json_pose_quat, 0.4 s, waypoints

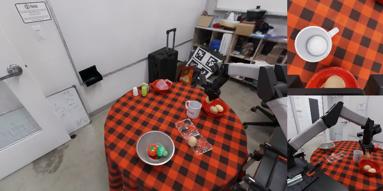R 461 -295 130, 37 10 -92, 60 -78 16, 37. Camera 218 494 747, 59 -51 -63, -68 -73 -5
{"arm": {"position": [0.461, -0.295, 0.130], "rotation": [0.015, 0.923, 0.330, 0.198], "gripper": 0.037}}

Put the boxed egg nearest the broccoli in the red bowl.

{"arm": {"position": [0.456, -0.296, 0.081], "rotation": [-0.008, 0.924, 0.330, 0.193], "gripper": 0.000}}
